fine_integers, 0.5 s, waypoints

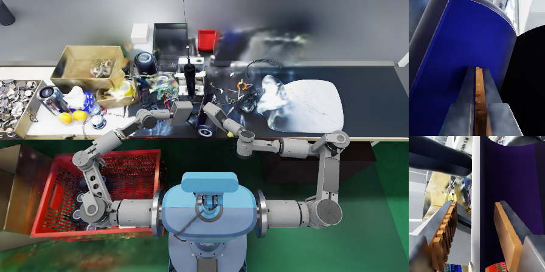R 487 19 199, 72 57 -39, -10 -47 -87, 26. L 521 51 105, 33 -83 -45, 25 -38 89, 0. Camera -165 10 1145, 47 1 -88, 1 -100 -1
48657,1914,19854,-19749,5938,-7704,2565,52054,5138,10513,19850,4732,1869,0

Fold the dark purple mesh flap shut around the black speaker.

48757,1476,16141,-19802,5877,-7751,6800,52054,5138,10513,19850,4732,1869,0
